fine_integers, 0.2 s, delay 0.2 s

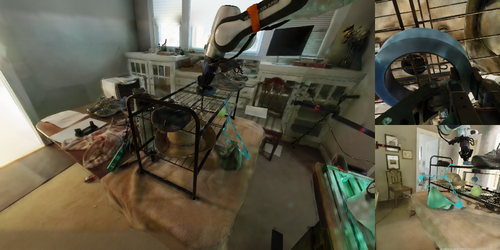R 716 -126 351, 26 -2 -97, 9 100 0, 18. Camera 403 548 591, 43 -74 -52, -85 -52 2
71627,-12577,35109,1315,28743,-147,1763

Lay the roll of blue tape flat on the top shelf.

71916,-12794,33840,1687,28799,-284,0
